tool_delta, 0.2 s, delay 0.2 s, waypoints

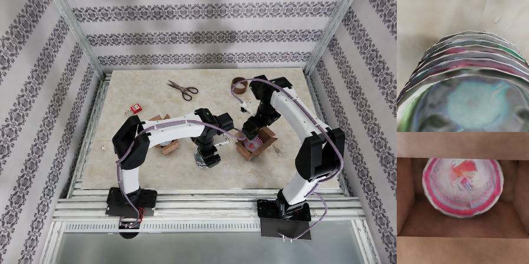R 225 766 451, 1 100 -2, 77 0 64, 92. L 6 831 380, -2 100 0, 47 1 -88, 92. Camera 925, -2 87 50, 100 2 0

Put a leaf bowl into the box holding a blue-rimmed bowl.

R500500500499500500501 L501500500500501500498
